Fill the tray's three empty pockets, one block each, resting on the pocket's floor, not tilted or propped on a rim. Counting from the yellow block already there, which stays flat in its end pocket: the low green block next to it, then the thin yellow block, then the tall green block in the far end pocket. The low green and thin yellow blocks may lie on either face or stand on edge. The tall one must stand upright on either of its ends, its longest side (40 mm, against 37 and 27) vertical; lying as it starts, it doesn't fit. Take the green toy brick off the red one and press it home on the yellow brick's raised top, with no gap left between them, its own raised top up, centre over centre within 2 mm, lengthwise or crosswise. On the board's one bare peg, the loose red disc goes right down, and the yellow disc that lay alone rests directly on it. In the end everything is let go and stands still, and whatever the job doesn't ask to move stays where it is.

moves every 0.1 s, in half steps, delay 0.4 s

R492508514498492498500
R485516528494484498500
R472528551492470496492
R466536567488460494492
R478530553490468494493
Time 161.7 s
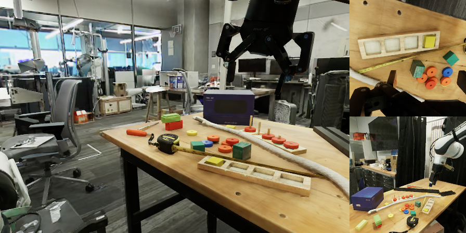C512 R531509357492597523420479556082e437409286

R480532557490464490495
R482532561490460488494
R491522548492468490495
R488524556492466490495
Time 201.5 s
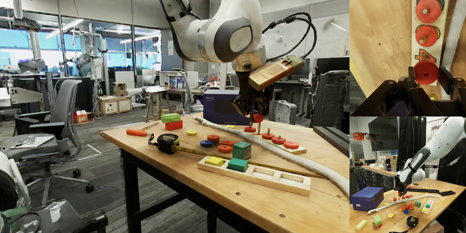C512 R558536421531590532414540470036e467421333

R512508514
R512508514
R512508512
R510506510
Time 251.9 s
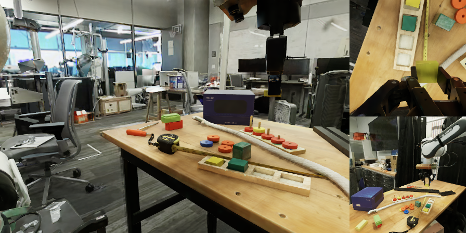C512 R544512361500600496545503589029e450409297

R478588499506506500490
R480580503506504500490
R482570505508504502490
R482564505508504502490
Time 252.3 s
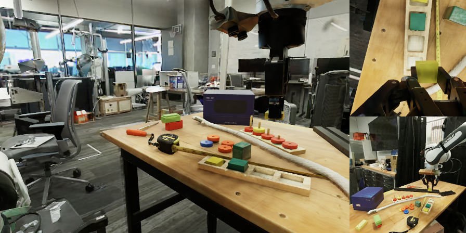C512 R543523356501600497551502586029e451409297

R484558502508504502490
R484552502508502502490
R484544502508502502490
R482540503508502502490
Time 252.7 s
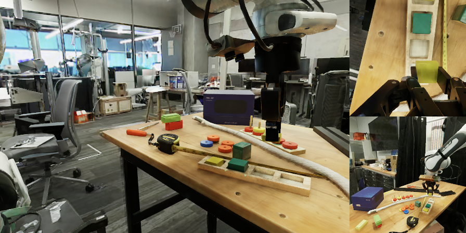C512 R542532356501600496551503586029e453409301

R482536501508500502490
R482536501508500502490
R482536501508500502490
R482530501508500502490
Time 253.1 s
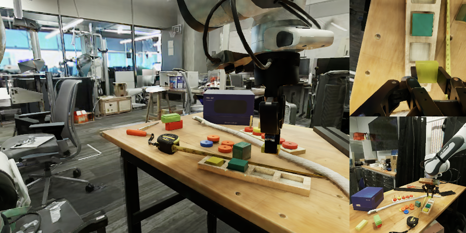C512 R542537356501600496552503585029e455410305

R482524501508500502490
R482520501508500502490
R482516501508502502490
R482514501508502502490
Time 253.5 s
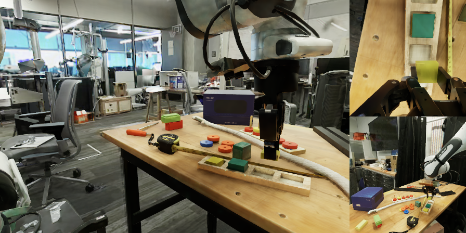C512 R542540356501600496552503585029e456410306

R482514501508502502490
R484512500506500500490
R486508500
R488502502
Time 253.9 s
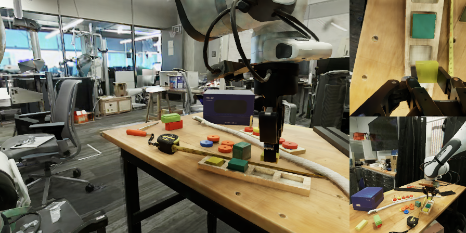C512 R542541356501600497552503585029e456410307

R492496504
R496492504
R498492502
R498494500
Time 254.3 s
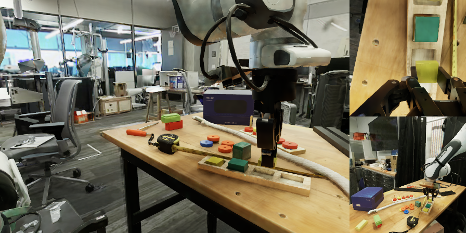C512 R541543356501600498552501585029e456410307

hold
hold
hold
hold
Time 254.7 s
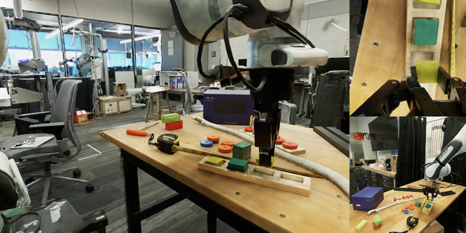C512 R540542357501600500552500585029e456410306

hold
R500512498
R498518500498502498490
R498522500
R502526502
R504528504
R508526504
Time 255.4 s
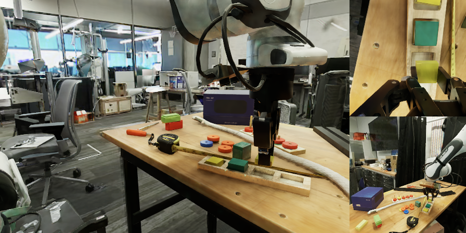C512 R540543356500600500552500585029e456410306

R508524506
R508524506
R508522506
R508520506
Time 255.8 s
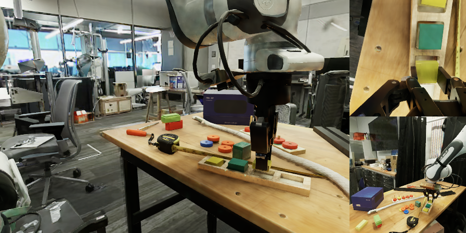C512 R539545356501600499552500585029e456410306

R508516506
R508514506
R508512506
R508510506
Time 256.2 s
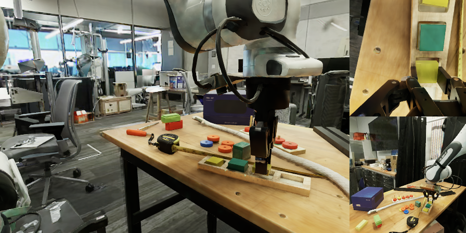C512 R539547356501600499553500585029e457410308

R506510506
R506506506
R504504504
R504500504
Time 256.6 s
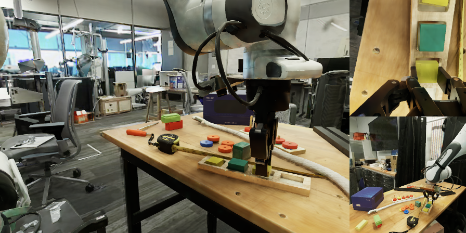C512 R539548356501600499553500585029e457411308

R504500502
R504500502
hold
hold
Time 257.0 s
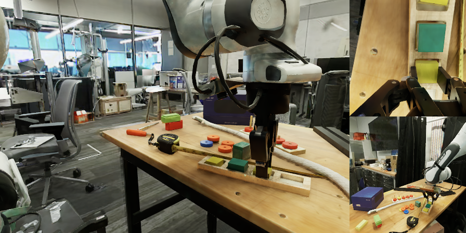C512 R539549356502600499553500585029e458411310

hold
hold
hold
R500500498498500498515
R500500498498500498515
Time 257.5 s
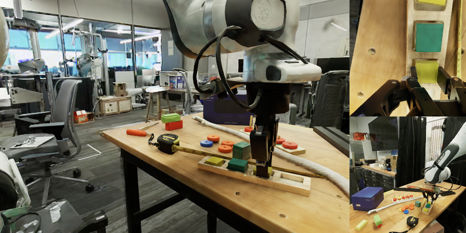C512 R540549357502600499553500585029e458411310

R500500498498500498515
R500500496498500498509
R502498496
R502496498
R502496498
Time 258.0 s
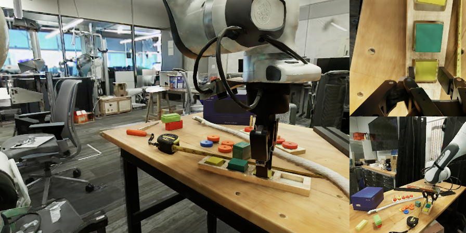C512 R540549357502600499553500585043e458411310

R500496500
hold
R498496500
R498496500
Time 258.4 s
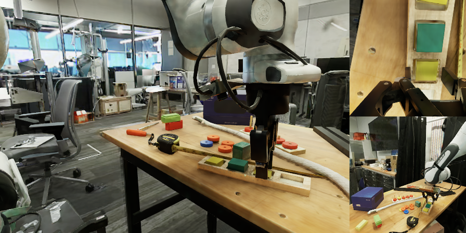C512 R540549357502600498552500585045e458411310

R498496500
R498496500
R498496500
hold
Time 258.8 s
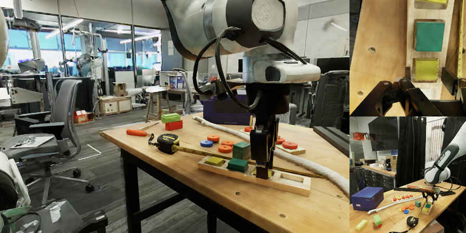C512 R540549357503600498553500585045e458411310

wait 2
R496502498
R496502498
R496502498
R496502498
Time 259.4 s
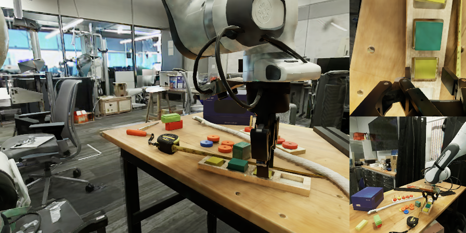C512 R540548357503600498553500585045e458411310

R496502498
R496502498
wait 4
R500470500
R500444500
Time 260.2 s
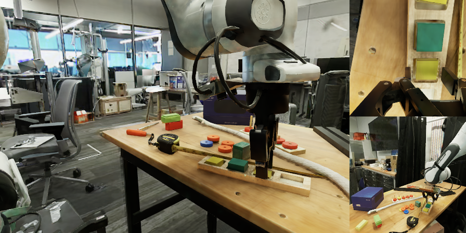C512 R540549356503600498553500585045e457411309

R492406514502496502500
R485376528502492502500
R474392551502484502500
R464422569500478502500
R456454579498474502500
R470482559496480504500
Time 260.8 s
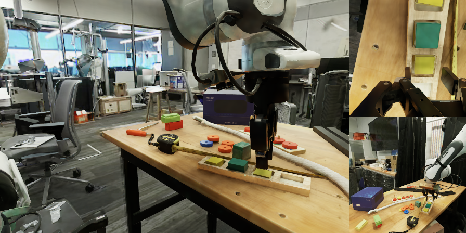C512 R539539358503600499551500586045e454410304

R470496563496478504500
R472500569496476504500
R467500583496470504500
R474502571496476504500
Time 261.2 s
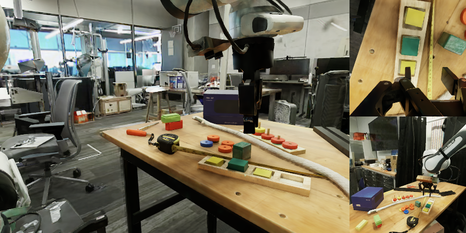C512 R533529368504600501541498591045e450409298

R472504577496476506500
R471506581496474506500
R465506591498470506500
R472506575498478506500
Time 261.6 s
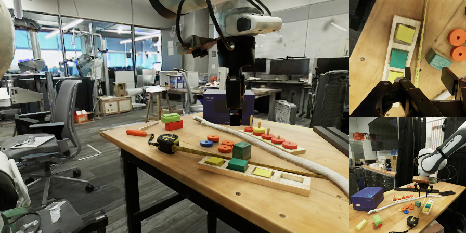C512 R528527377505600501530498595045e449409300

R470508579496476506500
R471506583496474506500
R463506595496470508500
R472506579496476508500
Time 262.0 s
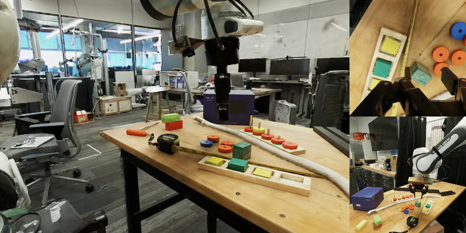C512 R523527387505600501519498598045e450409304

R471508581496476506500
R469508585496474506500
R461508595498470506500
R468508579498476506500
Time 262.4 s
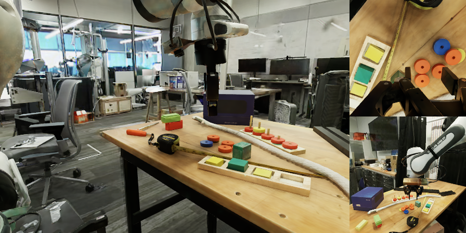C512 R517526397504600501507499600045e450409309

R469510581496476506500
R467510585496474506500
R461508597496470506500
R469510581496476506500
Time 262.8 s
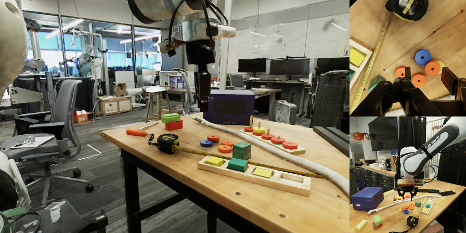C512 R513526405504600501496499600045e450410313

R465510583496474506500
R463510587496472508500
R457510597496470508500
R467510581496476506500
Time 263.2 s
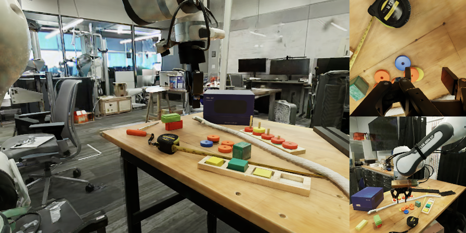C512 R507525417504600502483499599045e450412319

R465512585496476506500
R463514587496474506500
R459512591496472506500
R465512581496476506500
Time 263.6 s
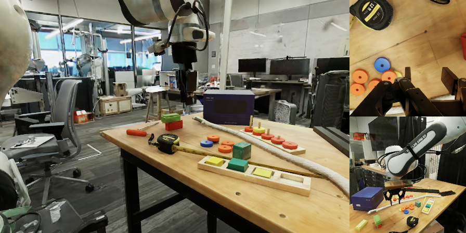C512 R502524427503600502471499596045e451414325

R468518575496478506505
R472522567496480506505
R474524559496482506500
R476526553496484506500
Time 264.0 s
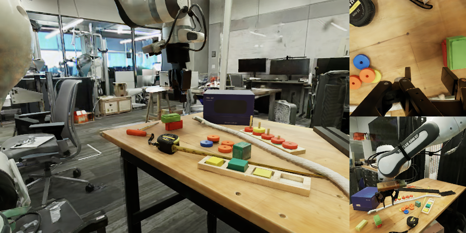C512 R497524436503600502460500592045e451416331

R477524547496486506500
R479522543496488506500
R479520539496490506500
R479518537498490506500
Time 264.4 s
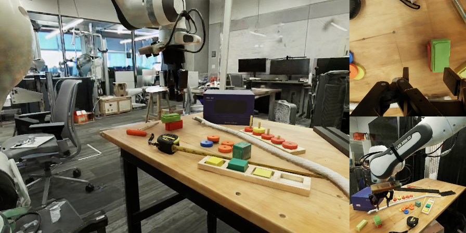C512 R495525443503600501453500588050e451418336

R479518537498490506500
R481518535498490506500
R483518529496492506500
R485518524496494506500
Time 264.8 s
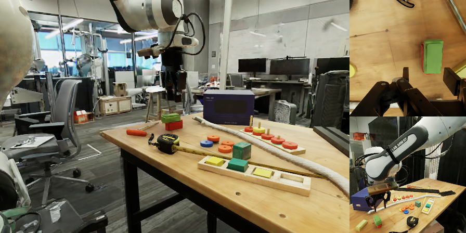C512 R494526446503600501450501587050e451420339

R487516520496494506500
R487516520498496506500
R487516518498496506500
R487516518498496506500
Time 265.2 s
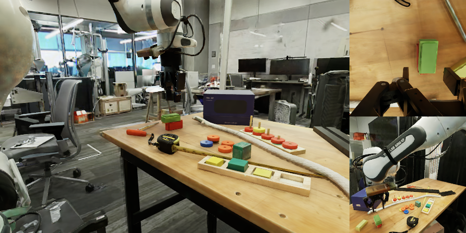C512 R493527448503600501448500586050e452421340

R491514516498496504500
R494510512
R500504506
hold
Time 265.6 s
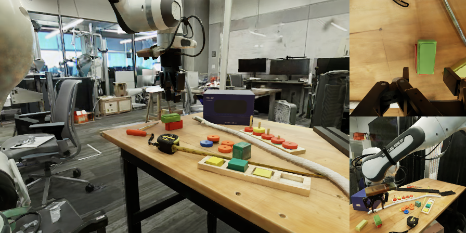C512 R491527449501600501448500585050e452422342

R504496496
R502496496
R500498496
R498498496
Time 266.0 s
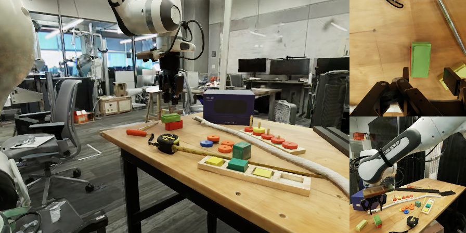C512 R491529451500600500446500584050e452423344

R498498496
R498498496
R498498496
R498498496
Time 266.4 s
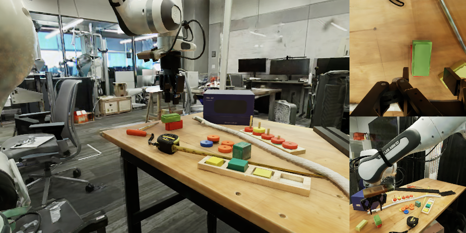C512 R491529451500600500446500584050e452423344

R498498496
R498498496
R498498496
R498498496
R498500496
R498500494
R498502496
R500502496
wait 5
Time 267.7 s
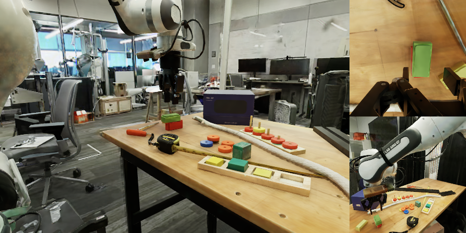C512 R491529450500600500446500584050e452423343

R500522504
R500540504
R500552506
R502546510
R502544514
R502540516
R503538518
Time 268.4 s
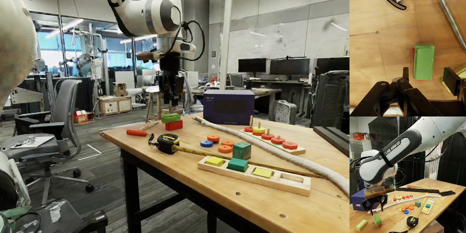C512 R490531449500600499446501584050e452423344

R501536518
R501534518
R501532518
R501532518
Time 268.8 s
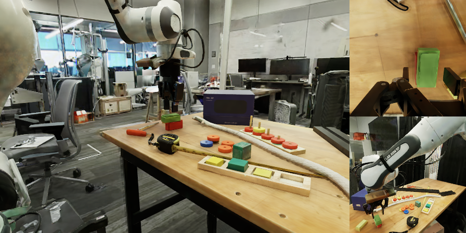C512 R491536448500600499447501585050e452424345

R500530516
R500524516
R500518516
R500514516
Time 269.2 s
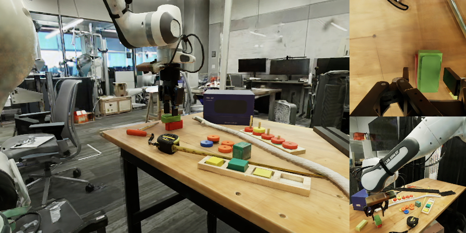C512 R490539449500600499447501585050e452425346

R501512518
R500512514
R500508512
R500504510
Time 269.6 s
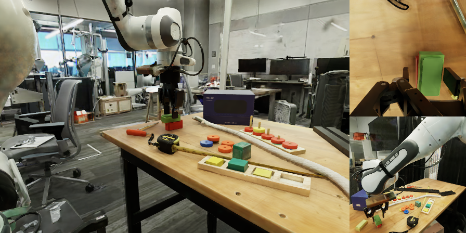C512 R491541449500600499447501585050e452425347

R502500508
R502498506
R502496504
hold
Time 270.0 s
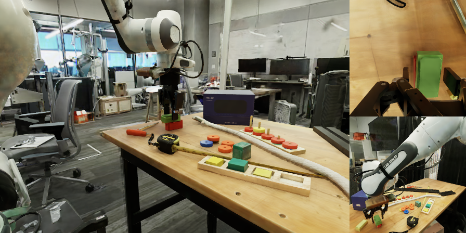C512 R490543450500600500447500585050e452426348

hold
hold
hold
hold
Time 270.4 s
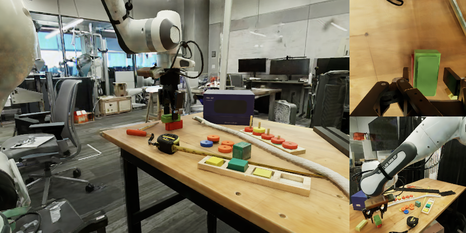C512 R490542451500600501447500585050e452426348

hold
R500500496498500500460
R500500498498500500460
R500500498498500500460
R500500498498500500462
R502500498498502500468
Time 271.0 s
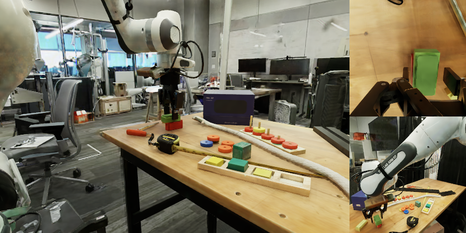C512 R491542451500600501446500584047e452427348

R502500498500502500469
R502500500500500500469
hold
hold
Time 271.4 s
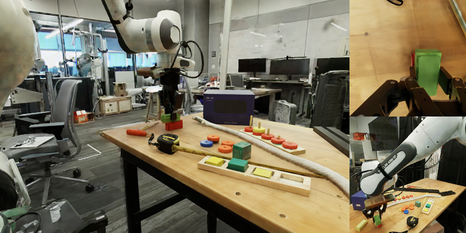C512 R490542451500600500446500584032e452427348

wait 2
R500472500
R500446500500502500490
R500430512502518502490
R499422522502532502490
R499438528504544504490
R499456532504550504490
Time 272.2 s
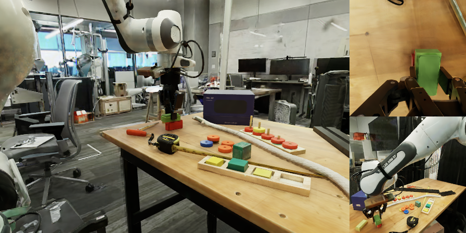C512 R491542451500600500447500585032e453427348

R499476534504554504490
R501488538502556502490
R501498542502556502490
R499502546504556502490
